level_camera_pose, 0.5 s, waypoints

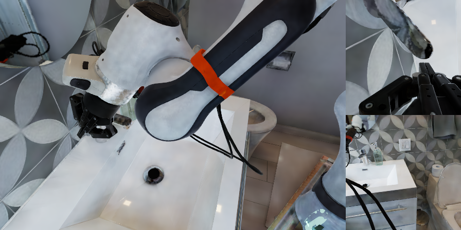R -214 376 365, -57 82 8, 69 53 -49, 0. Camera 644, 0 66 75, 100 0 0
R447594341443582508569553451000

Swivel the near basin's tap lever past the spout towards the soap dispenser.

R448594343444582509572554456000
